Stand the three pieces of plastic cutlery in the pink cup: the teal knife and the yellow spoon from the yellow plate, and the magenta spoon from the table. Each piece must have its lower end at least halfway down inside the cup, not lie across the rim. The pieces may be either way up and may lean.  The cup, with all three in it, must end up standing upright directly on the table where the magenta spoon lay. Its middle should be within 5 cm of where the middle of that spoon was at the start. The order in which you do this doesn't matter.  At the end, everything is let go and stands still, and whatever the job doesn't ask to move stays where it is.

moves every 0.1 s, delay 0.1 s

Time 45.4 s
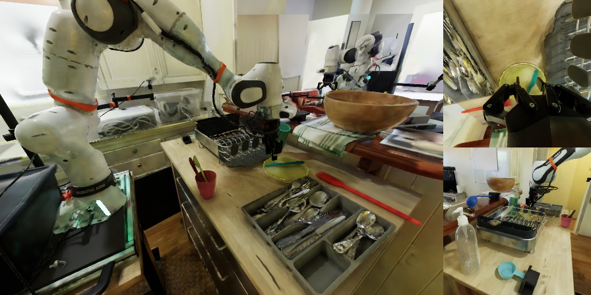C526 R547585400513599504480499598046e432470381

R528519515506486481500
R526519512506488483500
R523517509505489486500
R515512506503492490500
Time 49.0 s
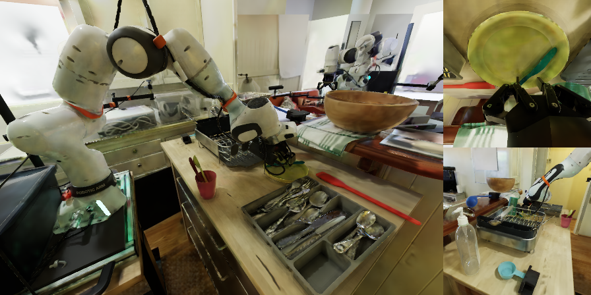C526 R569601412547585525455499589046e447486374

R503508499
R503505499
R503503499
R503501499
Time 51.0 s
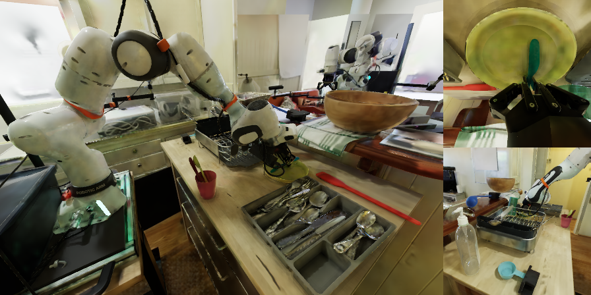C526 R570603412548584523457500590014e448488376

R498499501
R498499501
R498499501
R498499501
R498499501
R498499500
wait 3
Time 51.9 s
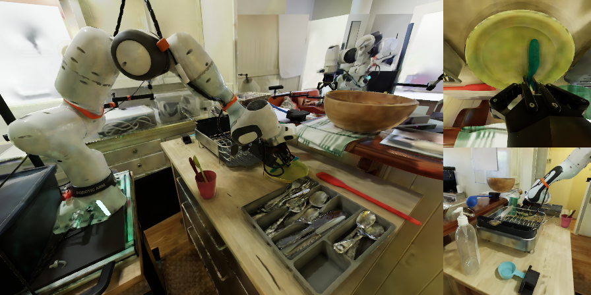C526 R570603412548584523457500590014e448488376

hold
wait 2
R495490498498501504490
R489479496496503507490
R478461492493506514490
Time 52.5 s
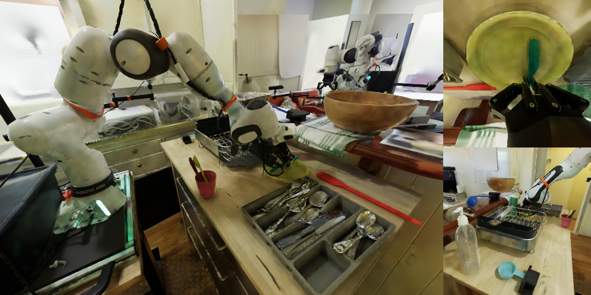C526 R569602412548585523458500591014e446486376

R468444489491508519490
R460435487490510523490
R454432485490511524490
R450440482491512524490
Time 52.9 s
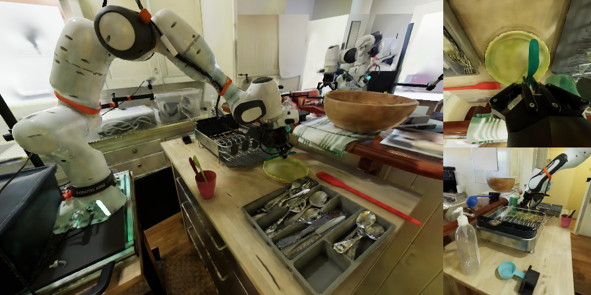C526 R562589409533594513464500593014e438476381

R450450481492513524490
R452464482493512522490
R456474485494511520490
R463481488495509517490
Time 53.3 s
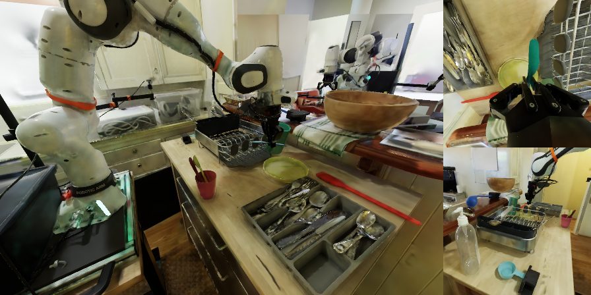C526 R545573403510599503477499597014e428467382

R463486489496508516490
R462488489496508516490
R461489489496508516490
R460489489497508516490
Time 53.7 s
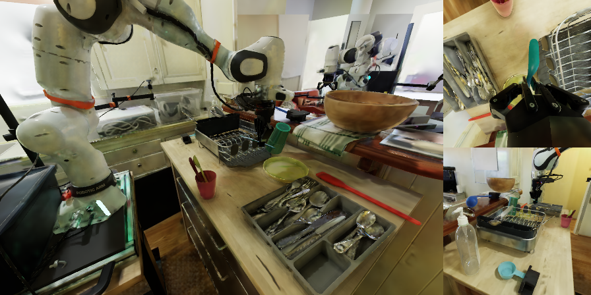C526 R533570397493600500486499599014e425464380

R458488489497509517490
R459488489498508516490
R459488489499509516490
R458489489500509516490
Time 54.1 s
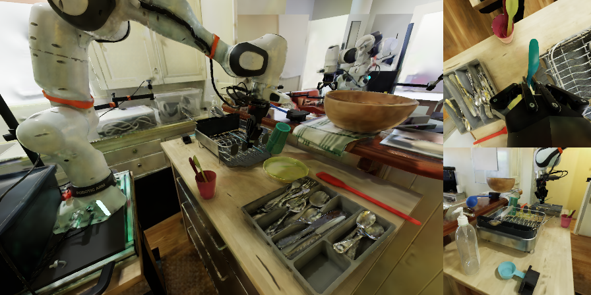C526 R520568392476597497495502600014e423463379

R459490490501509516490
R458490490503509516490
R457490491504510517490
R460490493505510516490
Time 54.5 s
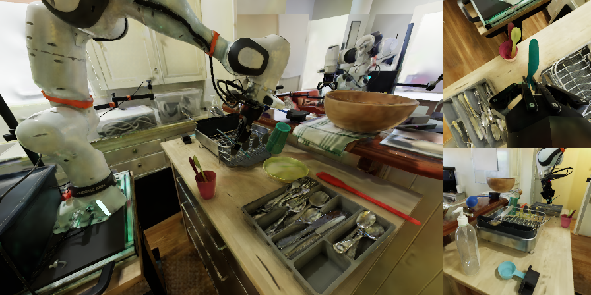C526 R507566386460592498503504600014e422462378

R460490492505511516490
R460490492505511516490
R463491493506510515490
R462491493506511515490
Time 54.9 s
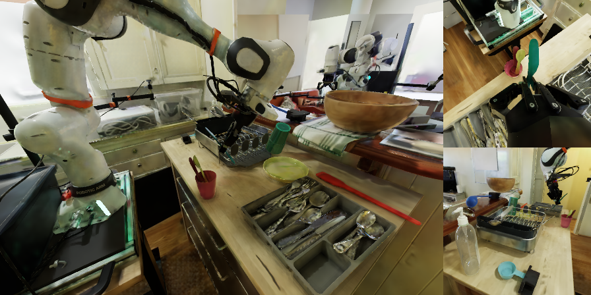C526 R494565379446584503512504599014e421462376

R463491493507511515490
R465491493507510514490
R477491499506508510490
R482492501506507508490
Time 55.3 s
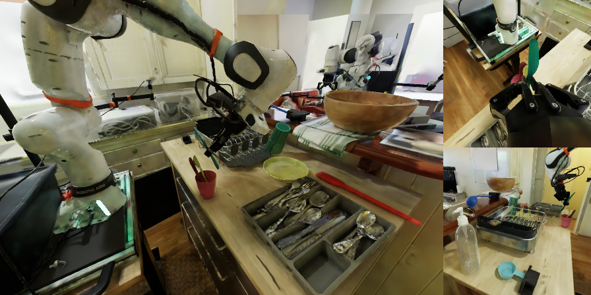C526 R482564373434574511521504598014e421461373

R485491503506506507490
R486492503506506506490
R488492504506505506490
R491492504506505505490
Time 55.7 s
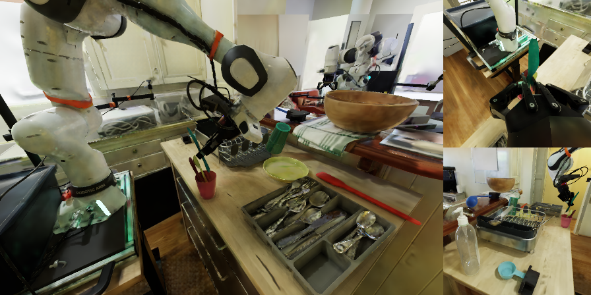C526 R476564371429569515525504597014e421461372

R493492506505504504490
R495493506505504503490
R496493506505504503490
R496493506506504503490
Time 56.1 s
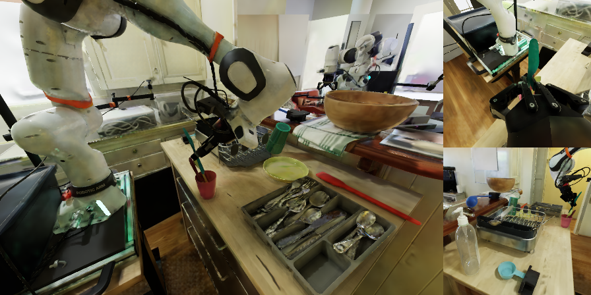C526 R472564369426565518528505596014e421461371

R498492507506504502490
R501493508505503501490
R503493509505502500490
R504493510505502500490
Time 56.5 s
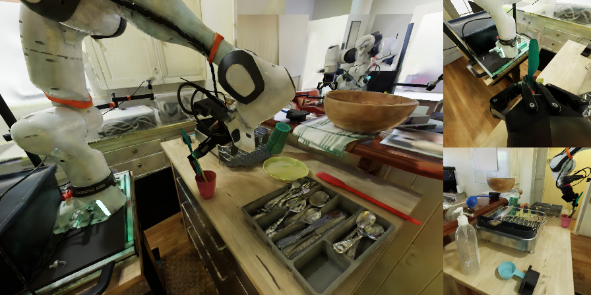C526 R470564368425563520529505595014e421461370

R505493510505501500490
R505493510505501500490
R505493508504501499490
R505495504
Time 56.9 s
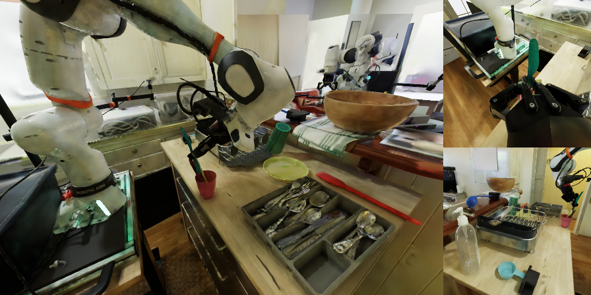C526 R470563370425562522531503595014e421461370

R504496502
R503498501
hold
hold
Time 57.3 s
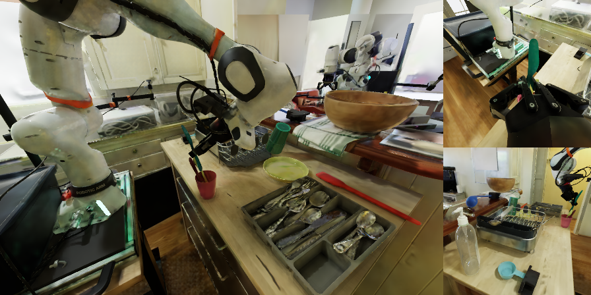C526 R471561370426563524531500595014e421461370

hold
R500502499
R500502499
R500502499
R500502499
R500502499
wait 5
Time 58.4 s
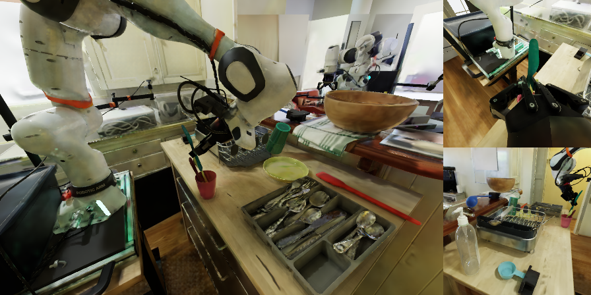C526 R471562371426563524531500595014e421461370

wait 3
R502505499
R503510499500500501490
R506521498501500502490
R509530497501500503490
R510527497
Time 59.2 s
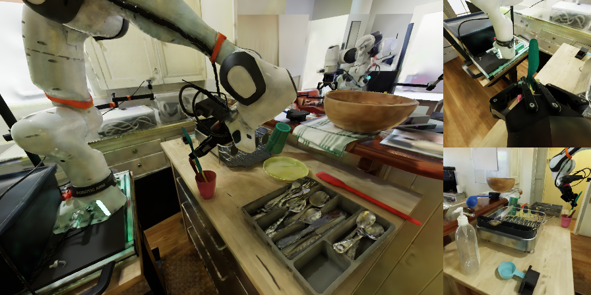C526 R471564370425561524531501595014e423463371

R511528498501500502490
R512526498
R512523499502501501490
R511517500
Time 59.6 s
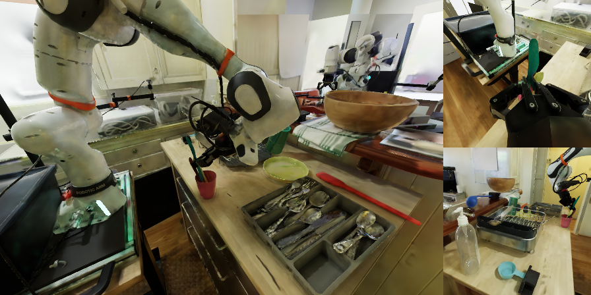C526 R472572369422558523529502596014e429467371

R510515500
R509513500
R509513501501502499490
R508512501
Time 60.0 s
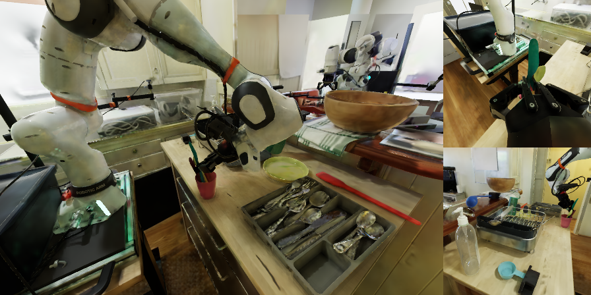C526 R474576369421557523529502596014e432470371

R508513501501501500490
R508513501
R508513501
R507510501
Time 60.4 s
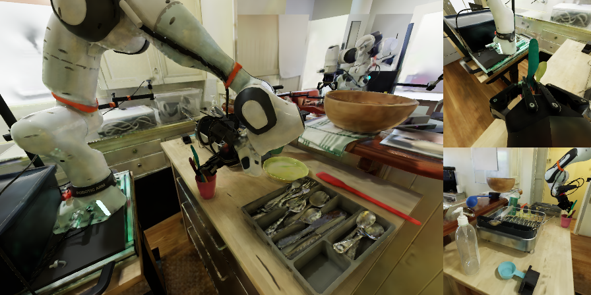C526 R474578368421556523529502596014e434472371

R506507502
R506504502501502498540
R506503502501502498540
R505502502501502498540
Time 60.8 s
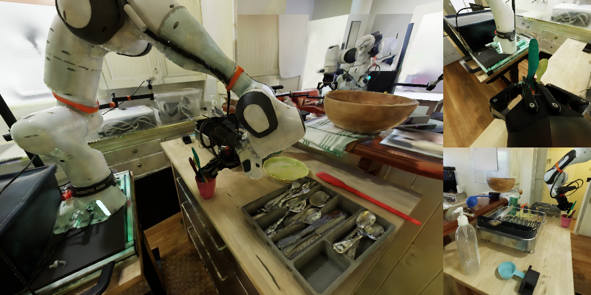C526 R475580368420556523529502596014e436473371

R505503502501502498540
R504503502501501499540
R502502502501501499540
R501501502501500500535
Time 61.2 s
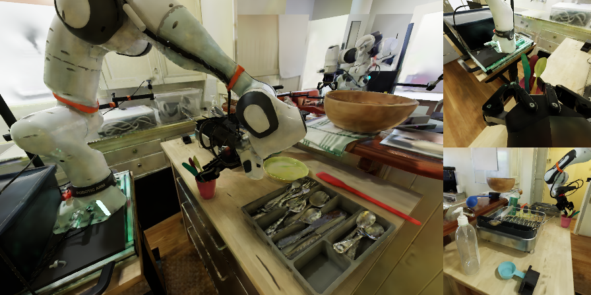C526 R476580368421556525531501595053e436473371

R500501502500500500527
R500501501500500500518
R500500500500500500510
hold
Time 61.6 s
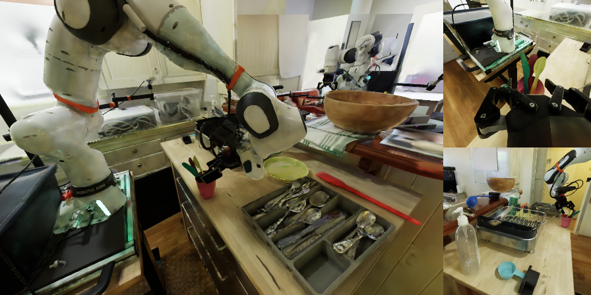C526 R476581369421557525531500595084e436473371

hold
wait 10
R507501499500500501500
R513502498500500503500
R526505497501500504500
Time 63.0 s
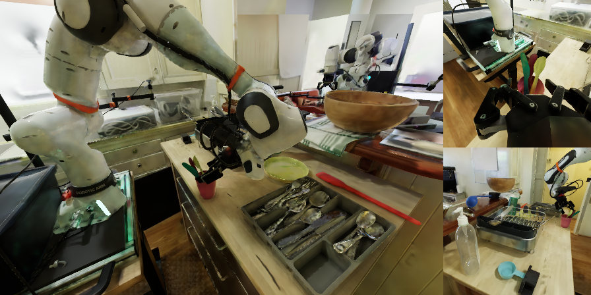C526 R477581369422557525531500595084e437474370

R535507496502500506500
R533519497500500502500
R527529498499500497500
R509531503498499494500
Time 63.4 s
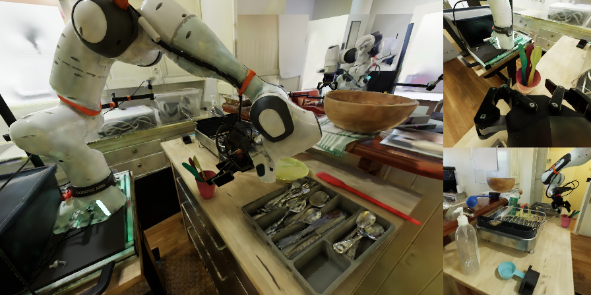C526 R485584367421556526531500595084e442480370

R496528506497499492500
R491516507498499494500
R482507508498499496500
R478500508499499496500
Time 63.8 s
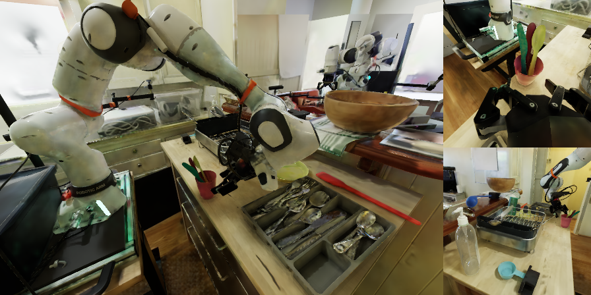C526 R487593368424561524531501595084e444482370

R476497508499500496500
R479495506499500497500
R480494506
R481495505
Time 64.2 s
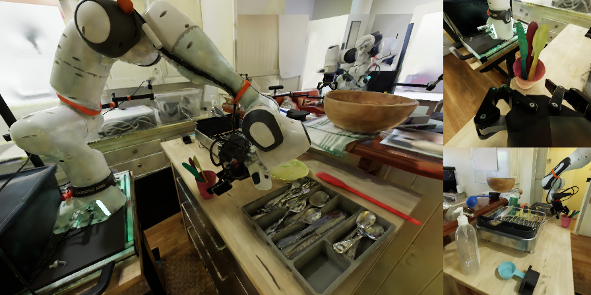C526 R484594369425562524531501595084e442480371

R482497505
R482498505499499497500
R482498506499499497500
R482497505499499497500
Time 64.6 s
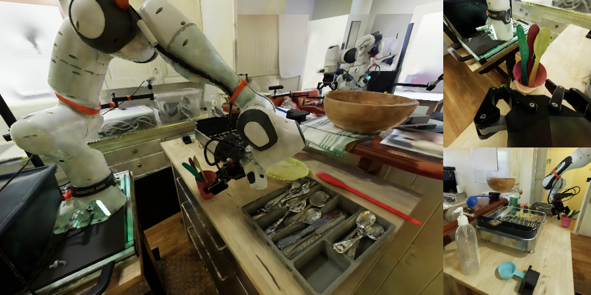C526 R481594370426563524531500595084e440477371

R485496504
R488495503
R490496502
R491496502
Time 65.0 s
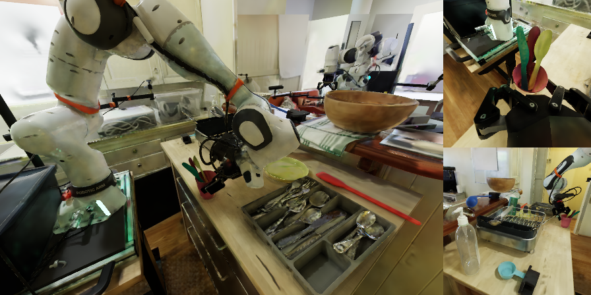C526 R479594371426563524531500595084e438475372

R492497502499499499460
R492497502499499499460
R493497501499499499460
R495497500499499499460
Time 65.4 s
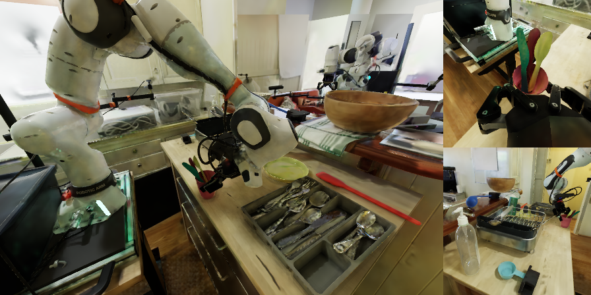C526 R478594372427564524531500595072e437474372

R497498498498500499460
R498498497498500500460
R499499496499500500460
R500500496
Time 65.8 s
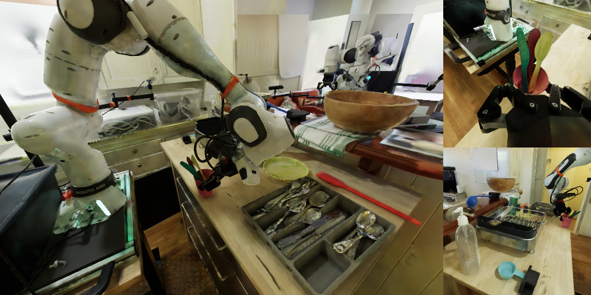C526 R476593372428565524531500595071e435473372

R501501497
R501501499
hold
hold
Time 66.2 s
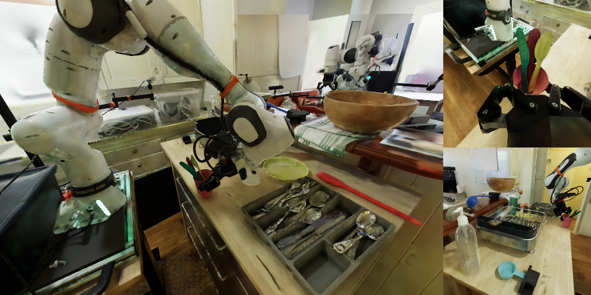C526 R476593372428565524531500595071e435472372

hold
hold
hold
hold
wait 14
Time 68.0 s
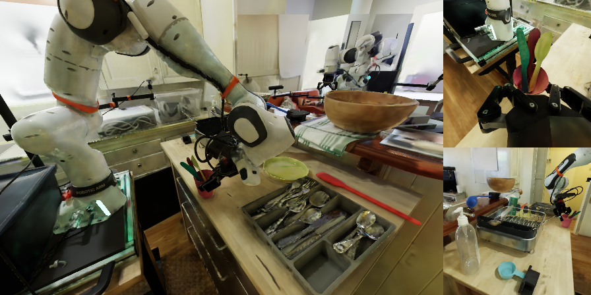C526 R477593372427565523531500595071e436473372

hold
R503492499
R506484499
R519478497
R530474495
R532477494
R538485492
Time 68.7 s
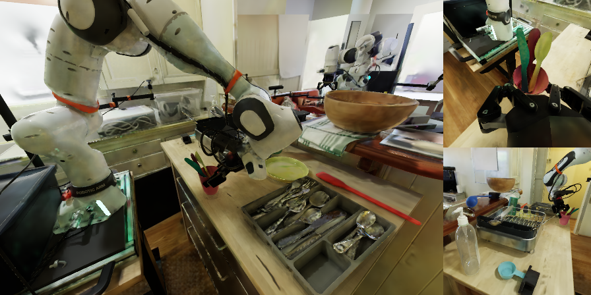C526 R481589372428566523531500595071e436473372

R542494492
R545500492501500503490
R547505493501500503490
R544507495501501503490
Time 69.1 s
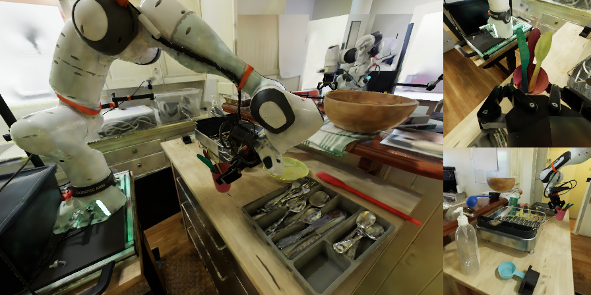C526 R494585369429567522530501595071e442480371

R540507497502501503490
R533505499502501503490
R524508501503501502490
R516509503503502502490
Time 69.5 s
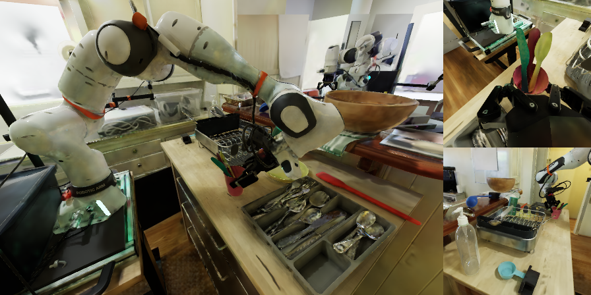C526 R503587367428566520529503596071e449490370

R510510504503502502490
R507508505504502501490
R506507505504502501490
R504503506504502501490
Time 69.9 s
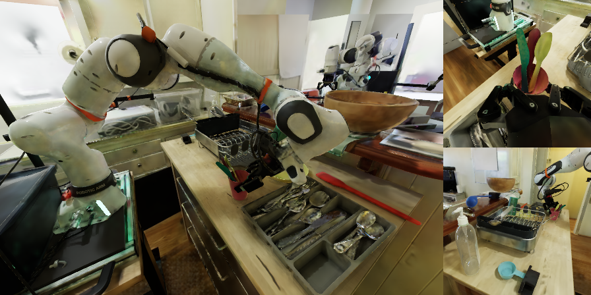C526 R507592366427566519529504596071e453496369

R503503506504502501490
R502504506504503501490
R502504506504503501490
R502502506504503500490
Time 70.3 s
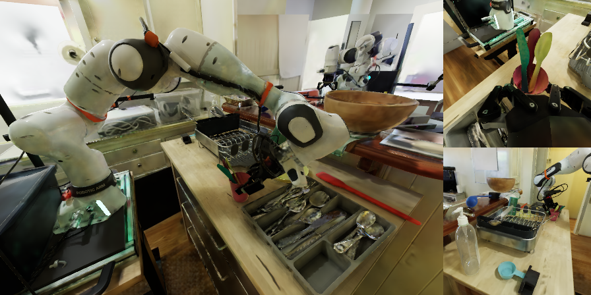C526 R508594366427565519529504596071e453498369

R502502506504502500490
R502502506504502500490
R502502506504502500490
R502502506504502500514
R502502506504502500514
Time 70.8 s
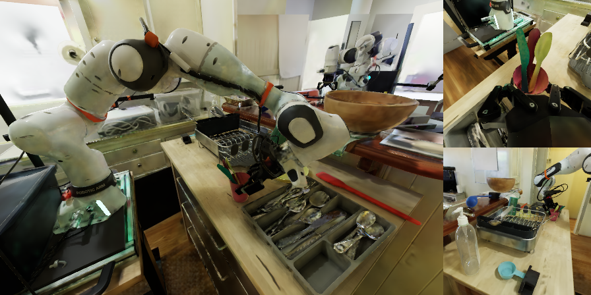C526 R508594366427565520529503596071e454498369

R502502506503502500514
R501501504502501500509
hold
R500498500
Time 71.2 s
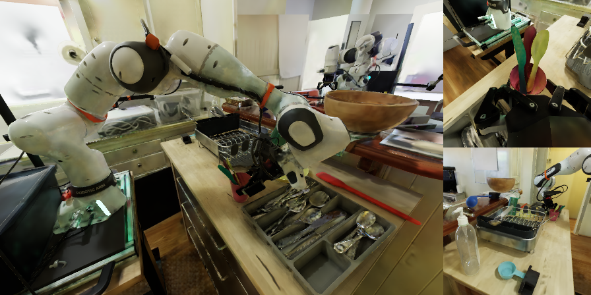C526 R508595367427565523531501595085e454499368

R500497499
R499497499
R499497499
R498498500
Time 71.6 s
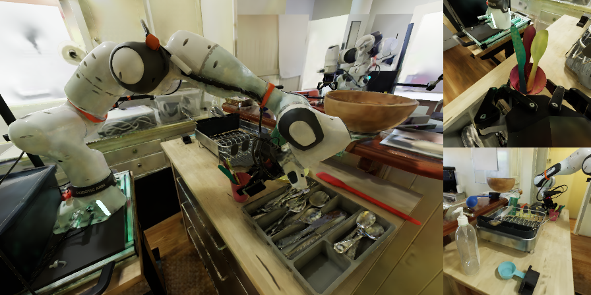C526 R508595367427565523531501595085e454499368

R498498500
R498498500
R498498500
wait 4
R505494498
R510489496
R521481493
R531475489
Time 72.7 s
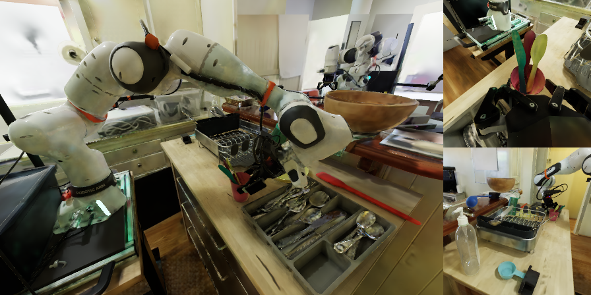C526 R509592367427564523530500595085e454500368

R536471488498500496500
R538470488497501493500
R533466492494501487500
R527460495493501482500
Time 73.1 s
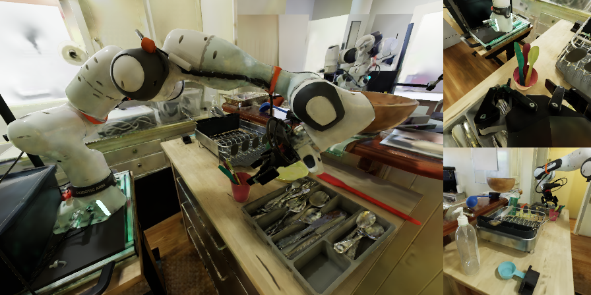C526 R517580364430568522530499595085e455502365

R517470498493501486500
R507481498494501491500
R500495497495501496500
R498507496495501499500
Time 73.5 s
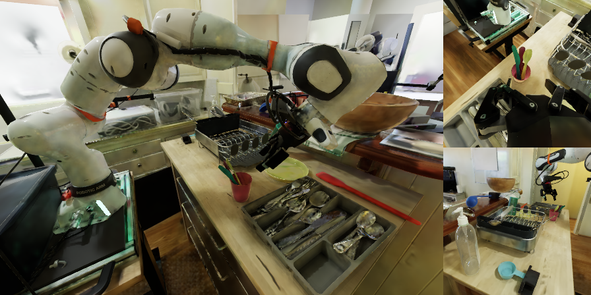C526 R523569364440577522530497595085e452495366

R498512495495501499500
R499512495495501499500
R499507497496500499500
R499500499497500500500
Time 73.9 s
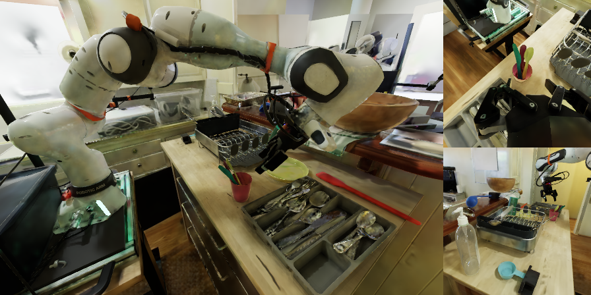C526 R523572363440578520531499595085e451494366

R500496500
R501495500
R501497499
hold
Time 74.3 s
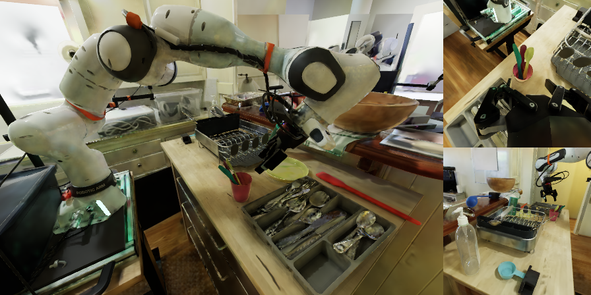C526 R523571363441578518531501595085e451493367

hold
R500502500
hold
hold
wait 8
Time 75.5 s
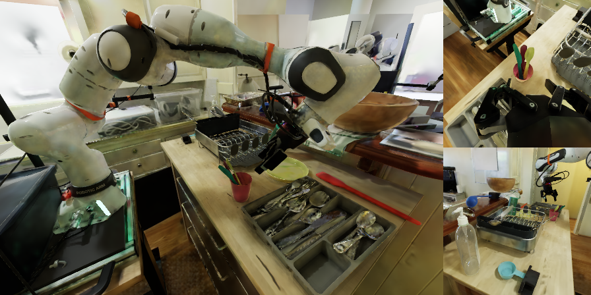C526 R523572362441578518531501595085e451493367

hold
hold
hold
